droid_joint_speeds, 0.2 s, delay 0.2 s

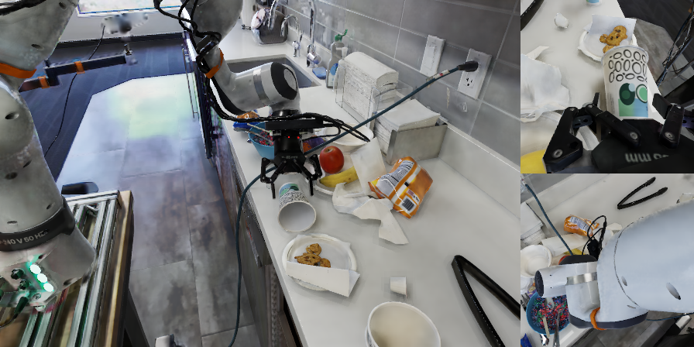R joints 32 43 -6 -104 -37 111 -29, 510 92 39, -12 -74 -66, -99 17 -1, 89. Camera 299 -532 564, 17 81 -56, 97 -23 -3

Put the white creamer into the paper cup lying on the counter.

[-0.14, -0.36, -0.03, -0.16, 0.07, 0.07, -0.16, 0.00]
